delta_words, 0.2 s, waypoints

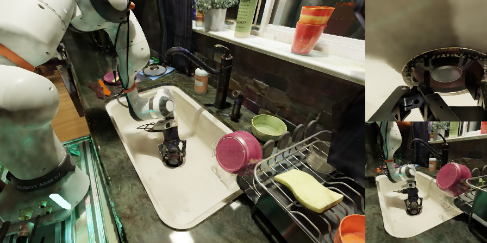R -39 679 542, 14 84 -53, 95 3 30, 52. Camera 452, 0 62 78, 100 0 0

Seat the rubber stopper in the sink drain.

R left 3 up 19 away 1 tipaway 0 open 1
